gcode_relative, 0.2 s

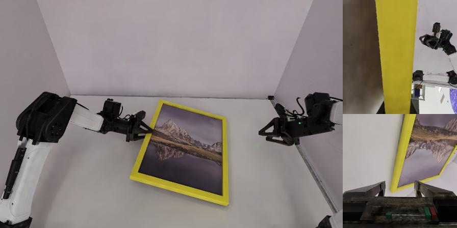R 355 -340 142, 35 63 -69, -6 75 66, 46. L 424 88 73, -11 -98 -18, -2 -17 98, 21. Camera -168 3 688, 76 0 -65, 1 -100 1

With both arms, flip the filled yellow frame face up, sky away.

T1 G91 G1 X-11.9 Y-10.2 Z18.3 A-3.4 B-1.2 C-0.5 S46.1
T2 G91 G1 X-0.1 Y0.6 Z0.3 A0.0 B0.0 C0.0 S0.0
